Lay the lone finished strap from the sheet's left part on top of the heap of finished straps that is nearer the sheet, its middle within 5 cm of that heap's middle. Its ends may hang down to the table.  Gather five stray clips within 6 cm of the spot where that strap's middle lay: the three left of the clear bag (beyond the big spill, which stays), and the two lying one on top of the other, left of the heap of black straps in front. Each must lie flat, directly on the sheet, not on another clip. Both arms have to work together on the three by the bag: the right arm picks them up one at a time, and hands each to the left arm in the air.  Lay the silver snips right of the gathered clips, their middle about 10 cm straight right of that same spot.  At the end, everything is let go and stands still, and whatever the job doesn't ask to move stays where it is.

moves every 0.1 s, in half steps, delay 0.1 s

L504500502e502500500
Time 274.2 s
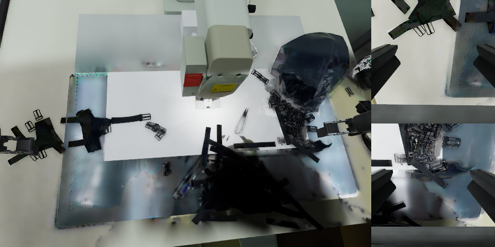C572 R616630283499600503600501506079e644595243 L410635268504600498599496510079e395600225

L507502511500492500500e506498504
L519506519498482498500e511496509
L530508528498476496500e519494513
L539510535498470496500e525494516
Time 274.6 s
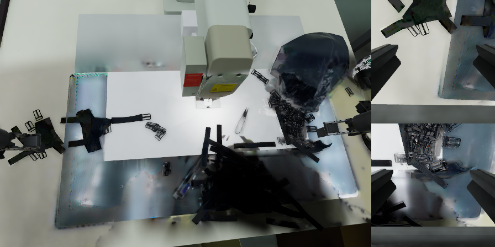C572 R616630283499600503600501506079e644595243 L414636270506600497598495518079e397600226

L549514540496464496500e533492519
L557516542494462496500e536490523
L563518547494458498500e542486523
L568520549494454500500e546484524
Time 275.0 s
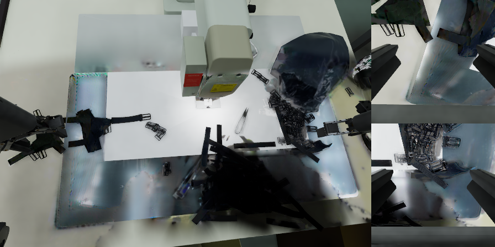C572 R616630283499600503600501506079e644595243 L425640277510599495589493545079e404598230

L573522548494452500500e548482524
L575522548494450500500e550480522
L575522546494450502500e554478522
L575522544496450506500e554474522
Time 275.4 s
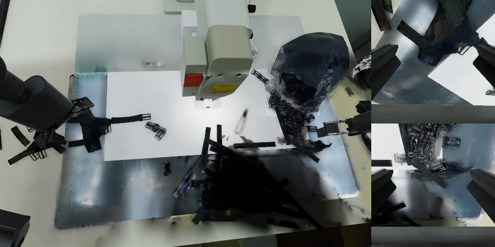C572 R616630283499600503600501506079e644595243 L442646287513599493567497575079e415595234

L573522540495450508500e555472520
L569520537497452508500e555472518
L566518535499456508500e553472514
L560518531499458508500e551470512
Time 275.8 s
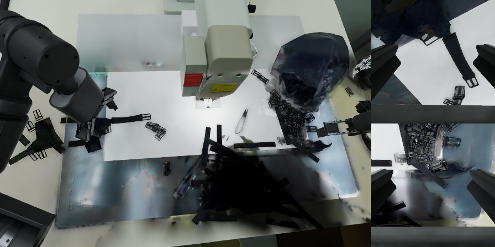C572 R616630283499600503600501506079e644595243 L458651294510599494535503594079e427590238

L554516526501460508500e549470510
L548512524503462508500e544472507
L540510521503466508500e540472507
L535508519503472508500e536472505
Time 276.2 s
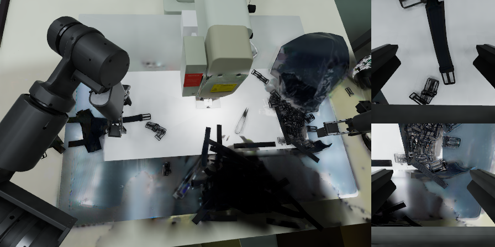C572 R616630283499600503600501506079e644595243 L469655299506600496505504600079e437585240

L527506516504476506500e532476504
L519504513504480504500e524482502
L513502509504486504500e516486501
L506500506502492504500e510490503
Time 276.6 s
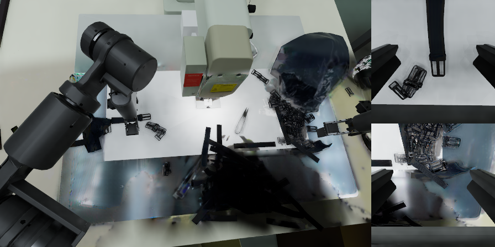C572 R616630283499600503600501506079e644595243 L476657301502600498489502599079e443581240

L498500506e504492502
L496498506
L496496504
L496498504
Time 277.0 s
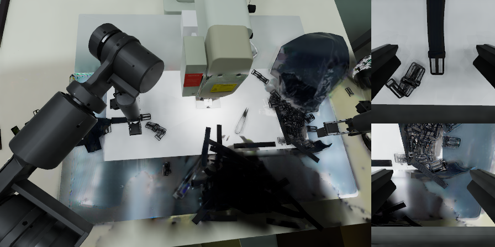C572 R616630283499600503600501506079e644595243 L476657301500600499487501599079e444579241

L494498506
L496498504
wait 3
R500500500500500500460 L498502500500500500460
R500500500500500500460 L498504498500500500460
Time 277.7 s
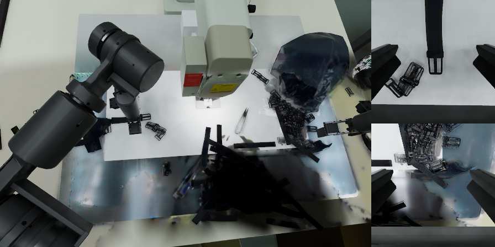C572 R616630283499600503600501506075e644595243 L476657301500600499487501599074e444579241

R500500500500500500465 L498504498500502500460
R500500500500500500484e526484498 L500504500500502498480e475498508
Re532480498 L498506498e471496510
L496506498500502500506
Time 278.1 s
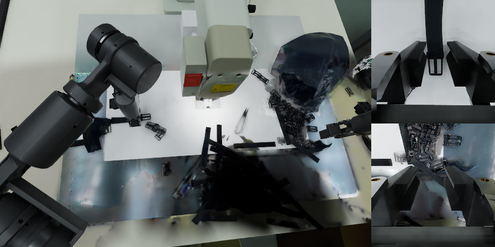C572 R616631283499600502600500505031e646594242 L476658301501600499487501599026e442579241

L498504498
L498504498
Re534476499 Le483490509
Re530478498 Le483488509
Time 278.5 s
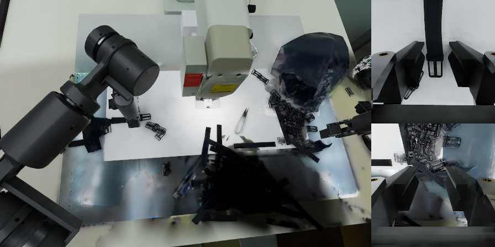C572 R615631283499600503600501506032e647593242 L476658301501600499488501599029e439580242

hold
hold
hold
hold
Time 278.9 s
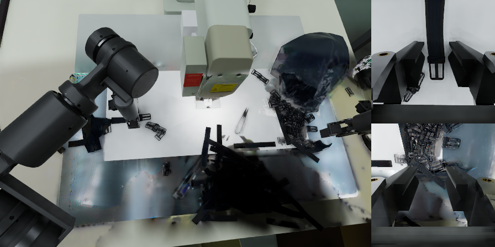C572 R616631283499600503600500506032e650591242 L475659301501600499488501599029e438579243

hold
hold
hold
hold
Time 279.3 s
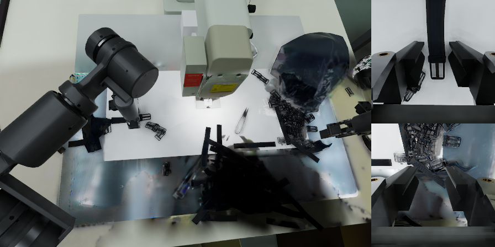C572 R616631283499600503600500506032e650591242 L475659301501600499488501599029e438579243

L504500500
L504502500
L504502500
hold
Le487484509
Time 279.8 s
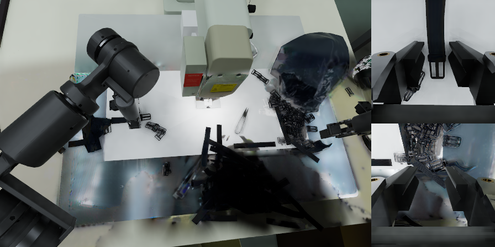C572 R616631283499600503600500506032e651591242 L476659301501600499488501599029e438578243

L500504500e483484511
L498504502
hold
L500504500
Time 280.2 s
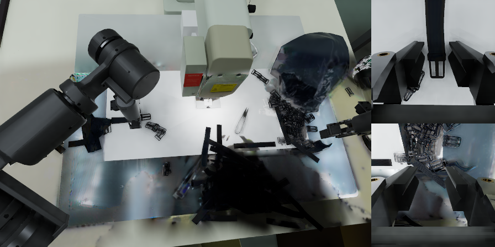C572 R616631283499600503600500506032e651591242 L476659301501600499488501599029e436577244

L500506500
L500506498
Le492490505
L502502500e491488507
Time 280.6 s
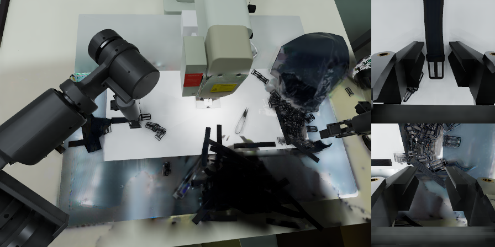C572 R616631283499600503600500506032e651591242 L476660301501600499488501599029e436577244

L500504500
L500506498
L500500500
L500500500
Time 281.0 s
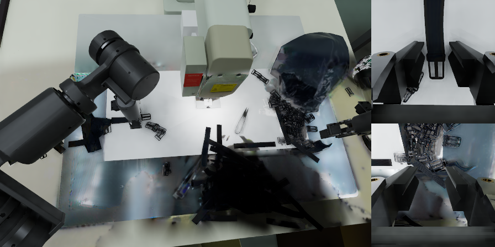C572 R616631283499600503600500506032e651591242 L476660301501600499488501599029e435576244

hold
hold
hold
hold
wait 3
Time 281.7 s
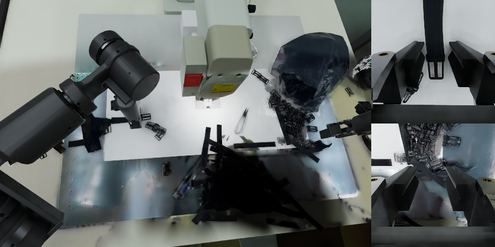C572 R616631283499600503600500506032e651591242 L476660301501600500488500599029e435576244

L500500500500500500495
L500500500500500500495
L500500500500500500495
L500500500500500500495
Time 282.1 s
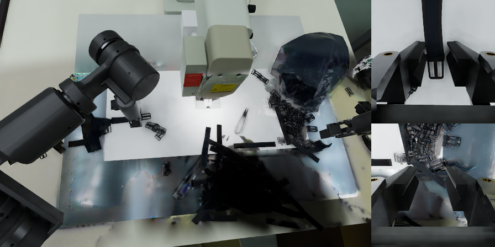C572 R616631283499600503600500506032e651591242 L476660302501600500488500599024e435576245

L500500500500500500495
L500500500500500500495
L500500498500500500495
L500500498500500500495
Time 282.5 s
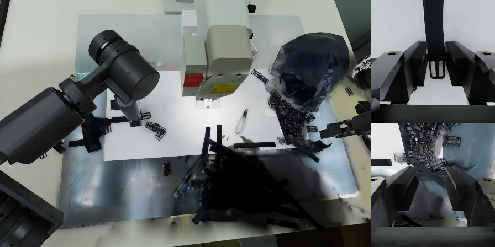C572 R616631283499600503600500506032e651591242 L476660302501600500488500599020e435576245

L500502500500500500495
L500490500500500500507
L498478500
L475462492
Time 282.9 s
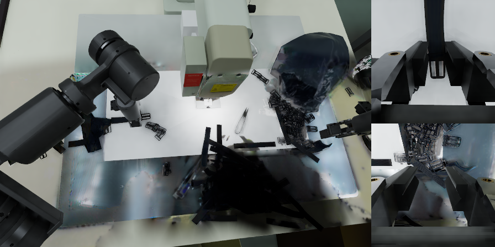C572 R616631283499600503600500506032e651591242 L476659301501600499488501599018e434576245

L455448487
L449458486
L455468488
L474484494
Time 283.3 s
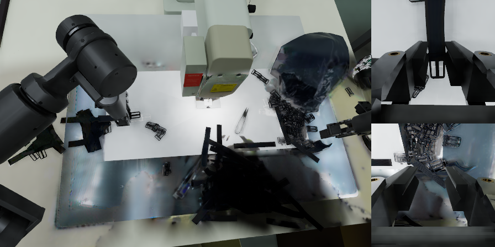C572 R616631283499600503600500506032e651591242 L468650299501600500488500599018e426577245

L492496499
hold
hold
L488506497e488508497
L455518488e459528489
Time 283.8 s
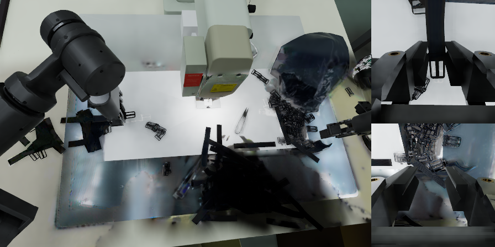C572 R616631283499600503600500506032e651591242 L466649299501600500488500599018e422578244

L417530478e428546476
L396536470e412552465
L400530468e419544464
L432520475e446528474
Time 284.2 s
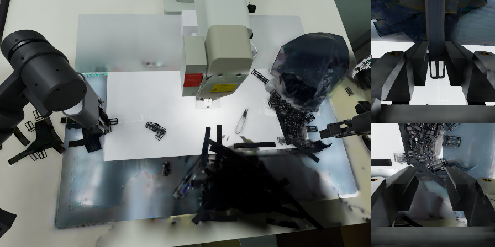C572 R616631283499600503600500506032e651591242 L449654294501600500488500599018e410586240

L471508488e479512488
L494502498
hold
hold
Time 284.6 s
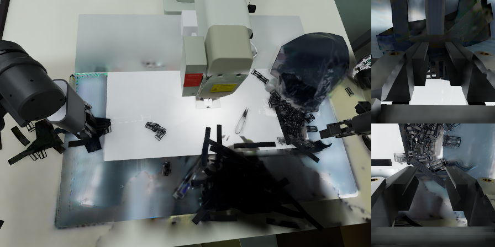C572 R616631283499600503600500506032e651591242 L443656291501600500488500599018e404589237

hold
L500500500500500500514
L500500500500500500514
L500500500500500500511
hold
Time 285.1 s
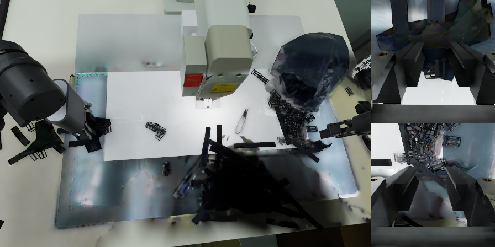C572 R616631283499600503600500506032e651591242 L443656291501600500488500599030e404589237

hold
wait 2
L500492500
L500482500
L517466493
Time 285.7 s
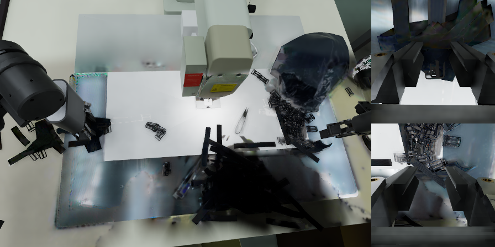C572 R616631283499600503600500506032e651591242 L443656291500600499488501599031e404589237

L531454486
L550450476500502500511
L563450469500502500511
L554462476500500500511
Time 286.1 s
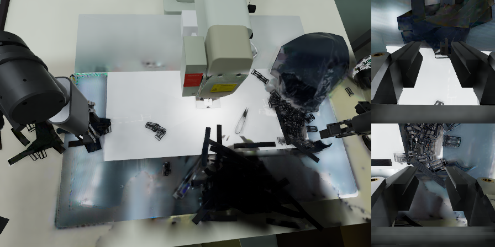C572 R616631283499600503600500506032e651591242 L451646287501600499487501599037e408587239

L535474485500500500505e544508501
L517486491e528512496
L508496497
hold
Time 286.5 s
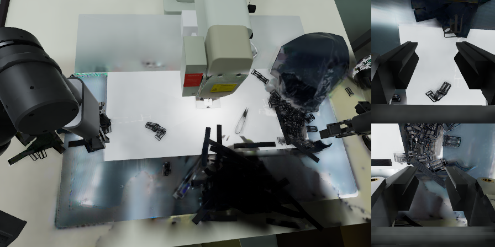C572 R616631283499600503600500506032e651591242 L458641285501600500488500599043e415588240

hold
L525516492502502496500e507514492
L589550467505502486500e524548474
L662578432506504472500e544582449
L702574401503504462500e553594432
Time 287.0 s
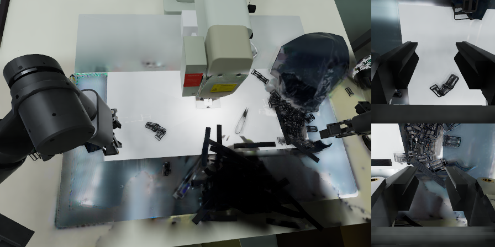C572 R616631283499600503600500506032e651591242 L470648280508600503488498599043e418594236

L693548392499502460500e552582430
L633520420498502470500e534554448
L553506464499500488500e514522477
L509502493
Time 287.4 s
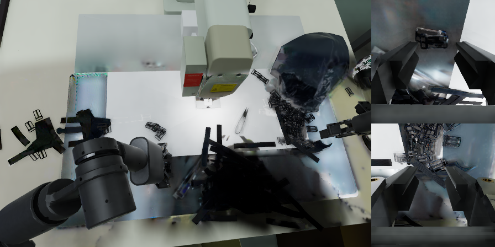C572 R616631283499600503600500506032e651591242 L503657262531595502490501599043e427608225

hold
hold
hold
L500500500500504500484
L500502498500506500484
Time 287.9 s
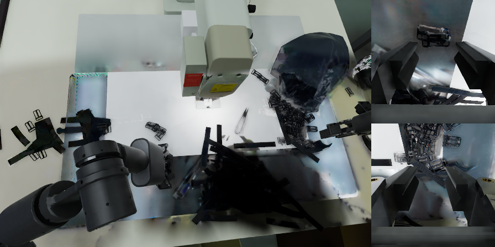C572 R616631283499600503600500506032e651591242 L503657262531595502490501600041e427609224

L500502496500506500489e524516480
L500502496500504500505e534522473
L502504494
L500504498
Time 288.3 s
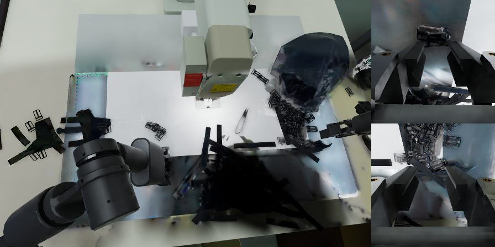C572 R616631283499600503600500506032e651591242 L503657261531595502493501600027e431610221

L500504500e517510483
Le523512482
L502504498
L500504500
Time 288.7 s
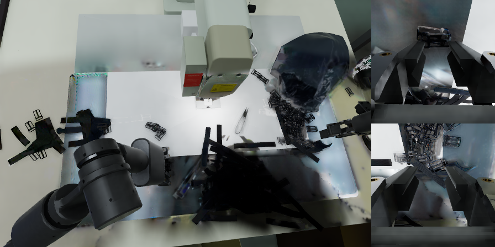C572 R616631283499600503600500506032e651591242 L503657261531595502493501600027e434612219

L500504500
L500506500
L500506500e509506489
L500504498e511506489
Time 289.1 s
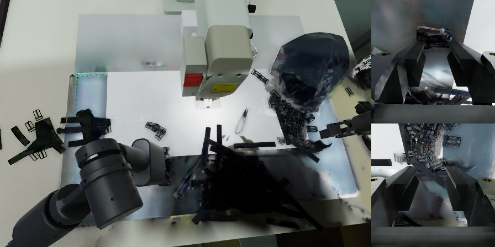C572 R616631283499600503600500506032e651591242 L503658261531595502493501600027e434612218

hold
L500504500
L500500500
L500500500
L498500500
L498498500
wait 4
L500502500
L500504500500500500495
L500502500500500500495
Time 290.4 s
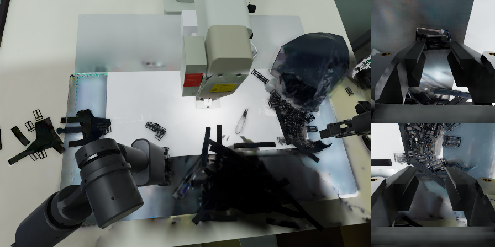C572 R616631283499600503600500506032e651591242 L503658261531595502493500600027e435613217

L500500500500500500495
L500500500500500500494
L500500500500500500495
L500502500500500500494
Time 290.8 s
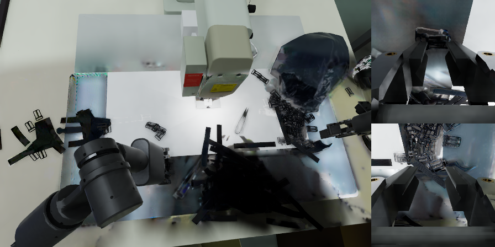C572 R616631283499600503600500506032e651591242 L503658262532595502493501600020e435613217

L500502500500500500494
L500500500500500500495
L498500500500500500495
L496488504500500500507
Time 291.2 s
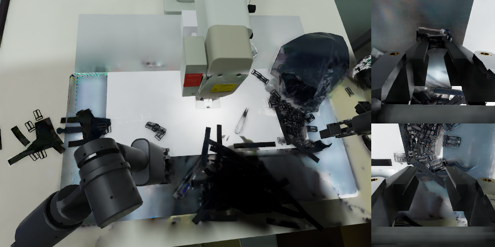C572 R616631283499600503600500506032e651591242 L503658262532595502493501600019e435613218

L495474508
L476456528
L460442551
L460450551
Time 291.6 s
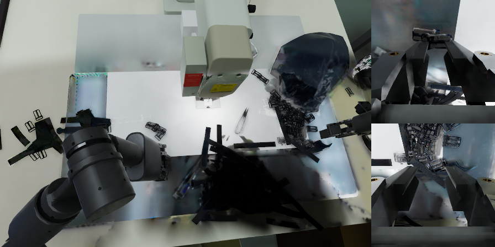C572 R616631283499600503600500506032e651591242 L500652265532595501493501600018e435610221

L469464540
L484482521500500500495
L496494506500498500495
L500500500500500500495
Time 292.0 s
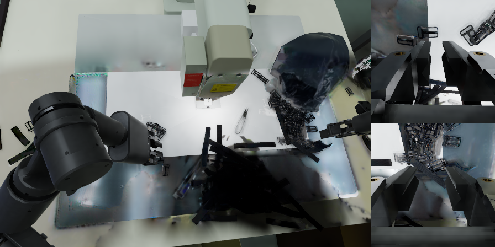C572 R616631283499600503600500506032e651591242 L494646272532595502492501600010e432605227

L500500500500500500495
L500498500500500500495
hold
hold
